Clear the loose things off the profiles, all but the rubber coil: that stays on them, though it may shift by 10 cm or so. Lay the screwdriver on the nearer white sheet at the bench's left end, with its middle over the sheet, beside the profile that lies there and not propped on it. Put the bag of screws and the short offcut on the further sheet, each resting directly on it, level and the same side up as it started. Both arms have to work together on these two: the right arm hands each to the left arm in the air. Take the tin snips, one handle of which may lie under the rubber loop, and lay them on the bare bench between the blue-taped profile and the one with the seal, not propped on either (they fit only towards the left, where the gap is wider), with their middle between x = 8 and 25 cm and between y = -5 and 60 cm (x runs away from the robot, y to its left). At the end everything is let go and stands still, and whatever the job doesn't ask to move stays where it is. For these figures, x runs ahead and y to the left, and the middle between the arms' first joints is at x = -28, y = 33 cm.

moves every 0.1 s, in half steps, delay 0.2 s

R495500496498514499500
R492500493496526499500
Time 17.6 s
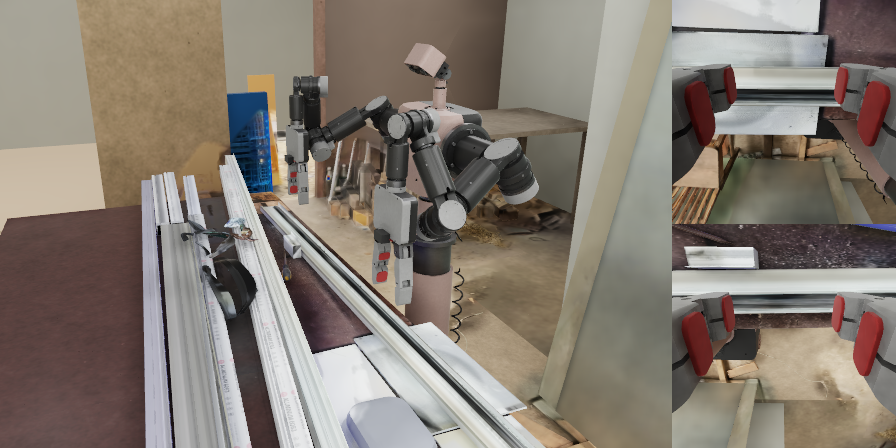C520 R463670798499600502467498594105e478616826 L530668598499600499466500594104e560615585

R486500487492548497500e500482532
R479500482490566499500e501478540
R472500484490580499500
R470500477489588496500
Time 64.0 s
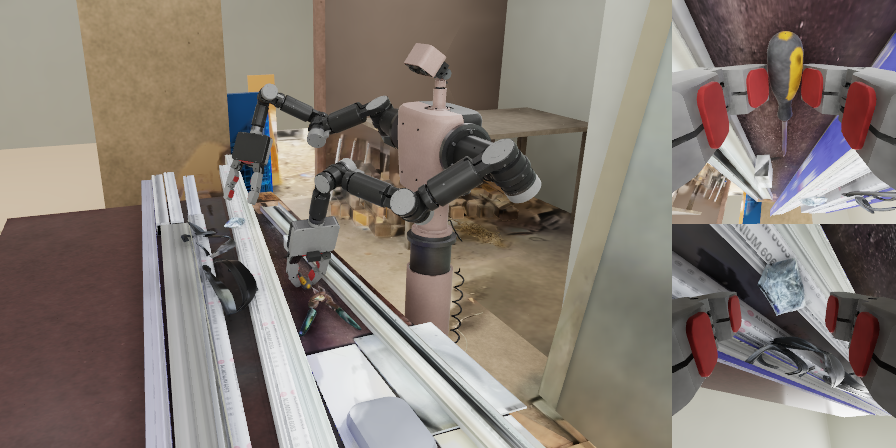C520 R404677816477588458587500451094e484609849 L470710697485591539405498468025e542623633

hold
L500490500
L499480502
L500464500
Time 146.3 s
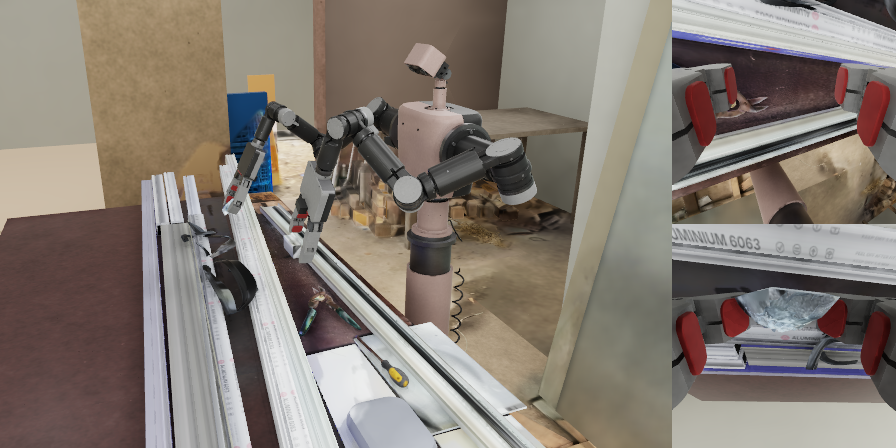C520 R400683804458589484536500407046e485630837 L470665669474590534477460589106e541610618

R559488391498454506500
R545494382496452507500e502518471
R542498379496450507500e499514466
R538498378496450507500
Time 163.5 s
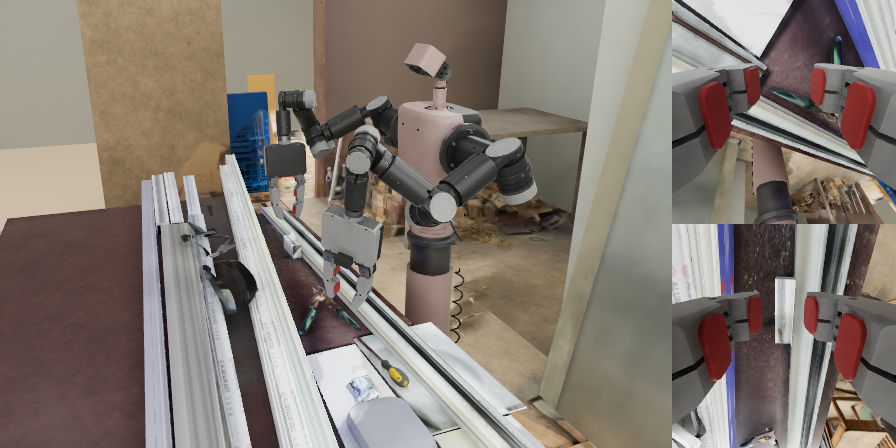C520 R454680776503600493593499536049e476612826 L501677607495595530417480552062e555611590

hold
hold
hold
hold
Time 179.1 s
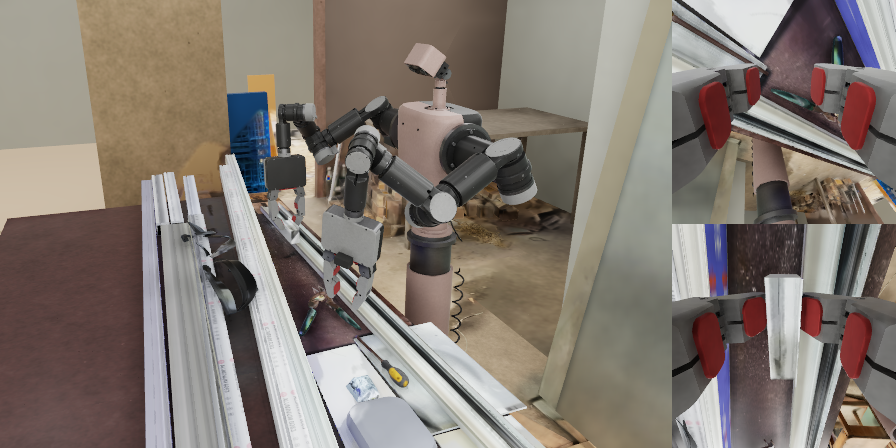C520 R453691773503600494593499536024e477618825 L502677606495595530417480552060e555611590

hold
hold
hold
hold
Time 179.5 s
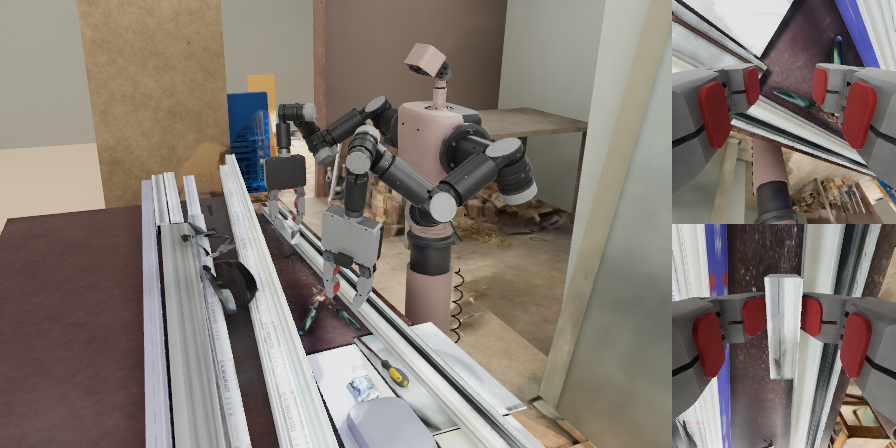C520 R453691773503600494593499536024e477618825 L502677606495595530417480552058e555611590

hold
hold
hold
hold
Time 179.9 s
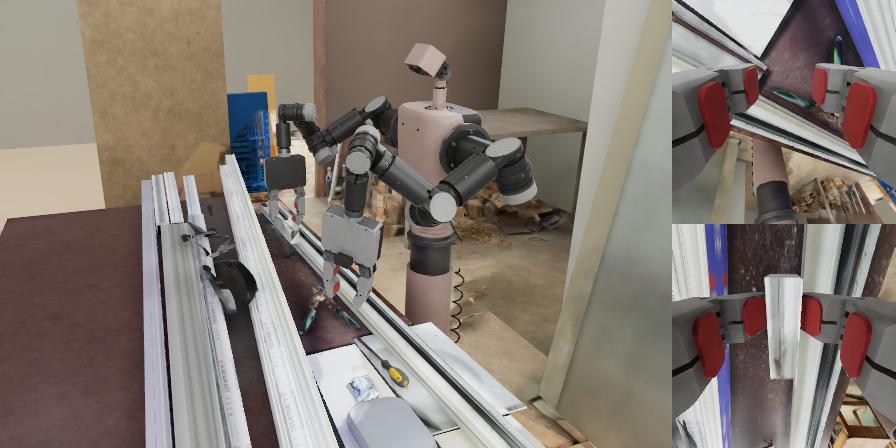C520 R453691773503600494593499536024e477618825 L502677606495595530417480552061e555611590

hold
hold
hold
hold
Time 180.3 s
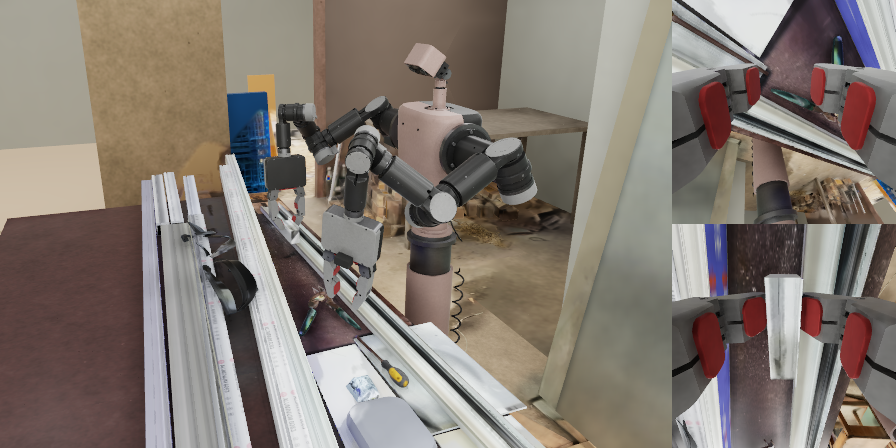C520 R453691773503600494593499536024e477618825 L502677606495595530417480552062e555611590

hold
hold
hold
hold
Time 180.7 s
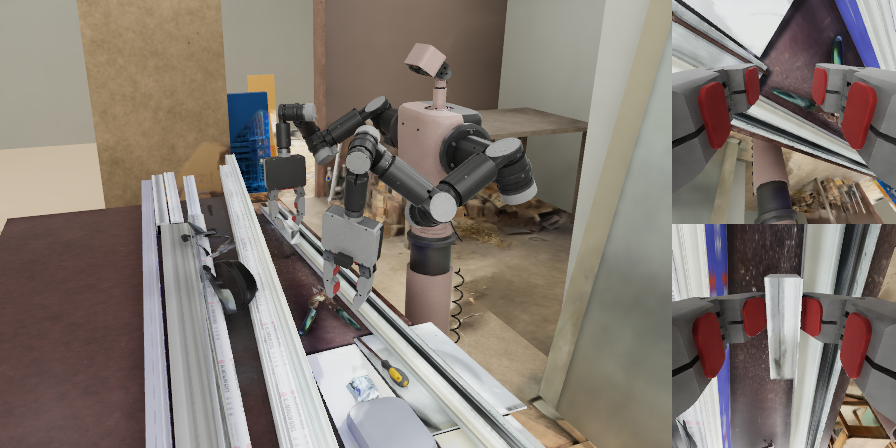C520 R453691773503600494593499536024e477618825 L502677606495595530417480552059e555611590

hold
hold
hold
hold
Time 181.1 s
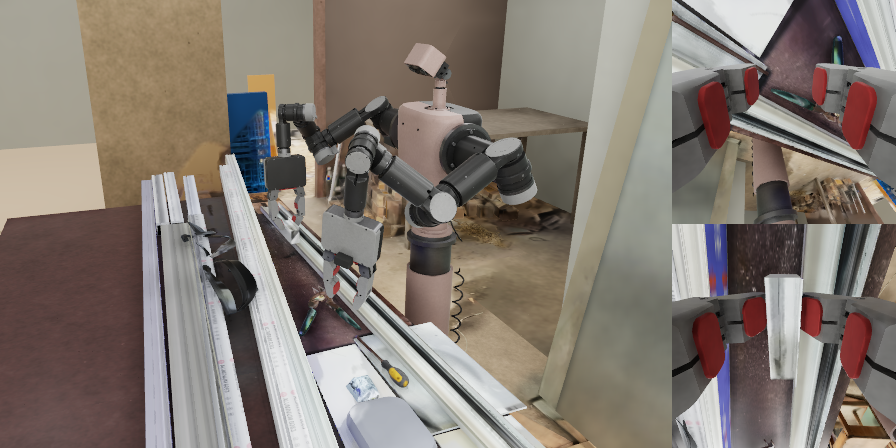C520 R453691773503600494593499536024e477618825 L502677606495595530417480552061e555611590

hold
hold
hold
R501496484498500499500
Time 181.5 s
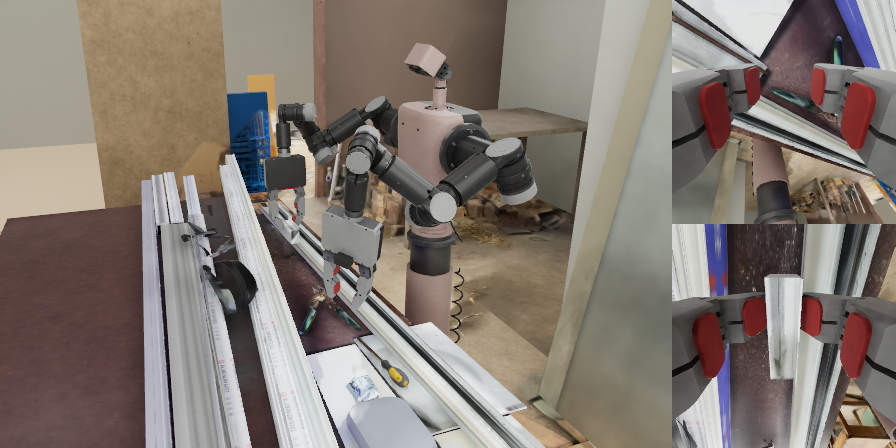C520 R453691773503600494593499536024e477618824 L502677606495595530417480552062e555611590

R503492467496500499500
R506484445492502499500
R508478429490502499500
R508476408486500497500
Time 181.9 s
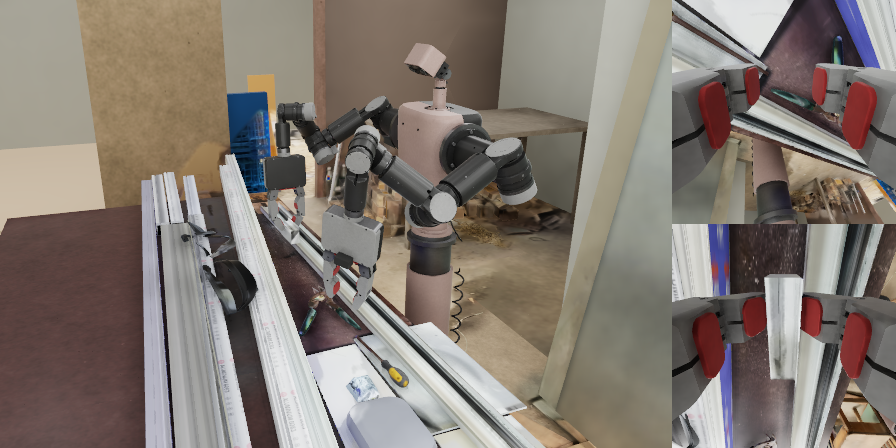C520 R454689766504600491594500535024e477617820 L502677606495595530417480552059e555611590

R512474392484502497500
R514480384482502496500 L492496518501492498500
R515484383482502498500 L483490538503486499500
R517490383482502498500 L468482567503478497500
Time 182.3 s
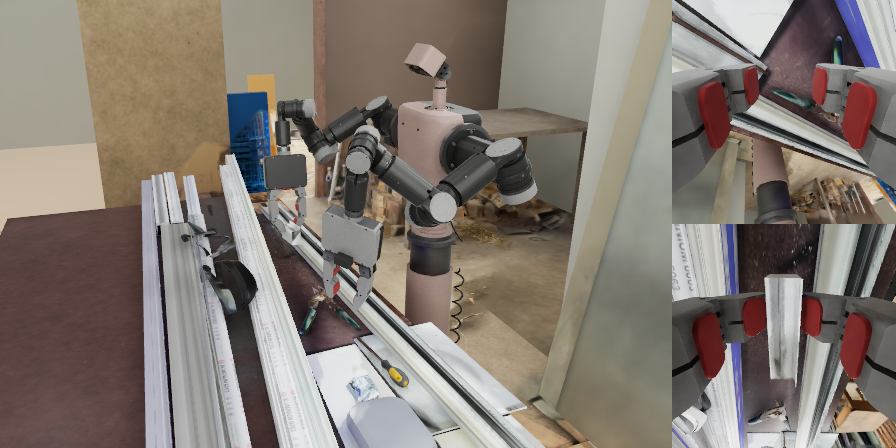C520 R456684745506598479594502535024e477615811 L501677608495595530415480549060e554612591

R520494382482502496500 L459478588504468495500
R521500383482502496500 L454474603504466493495
R521502383482502498500 L452472608504464493500
R520502386482502496500 L451470610504462495507
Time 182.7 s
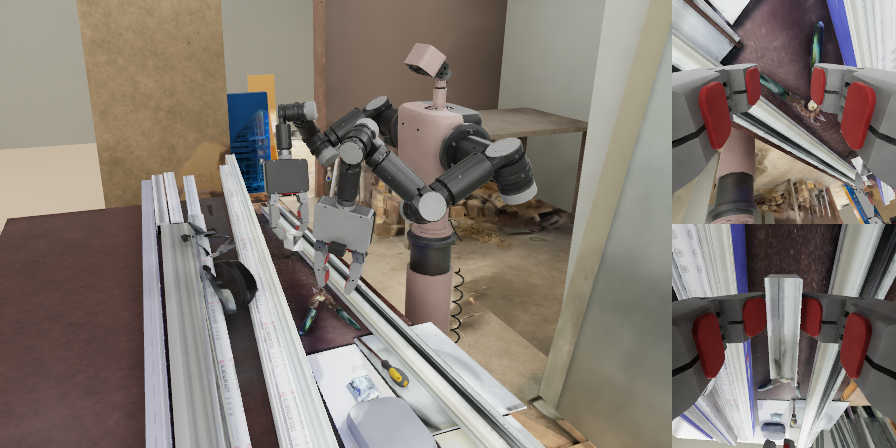C520 R459682719507594466595505532024e479616801 L493673625492595532406483529051e549612600

R519502388482502496500 L451472612504462495500
R518500405484502497500 L451472612504464493500
R517502421486500497500 L451470612504464493500
R511502443490500499500 L454472603504466495500
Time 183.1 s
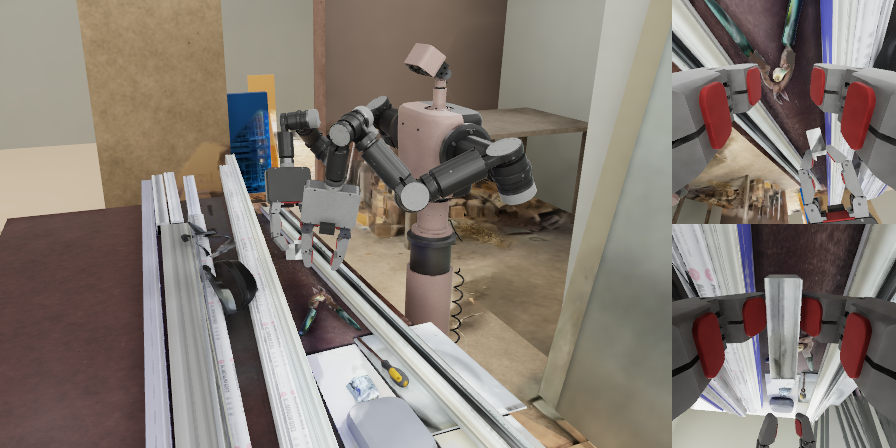C520 R462682699508589455595506530024e482617793 L484668645488594532401487503057e543610613

R509502461e514508477 L459474596504468495500
R504500482e510504484 L471480571502476494500
R504498493 L479486548501484496500
L490494522500492500500e499484502
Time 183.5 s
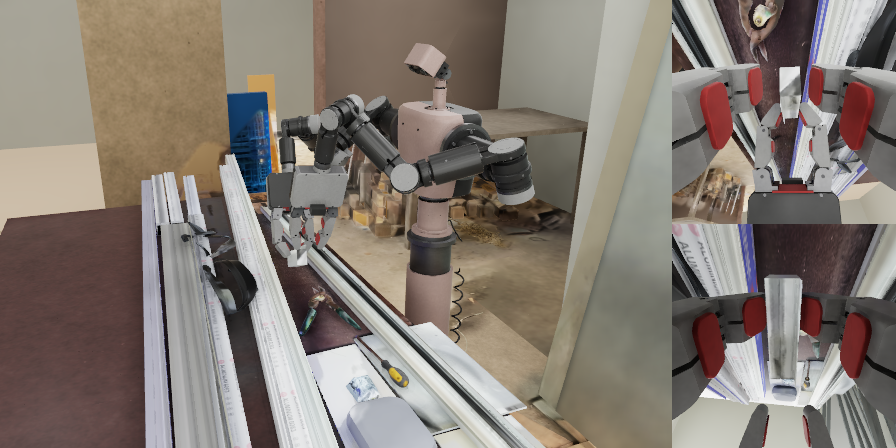C520 R465683687509586450595507529024e484618788 L474662668485594531403492476058e540602626

L498498506e499496491
hold
hold
hold
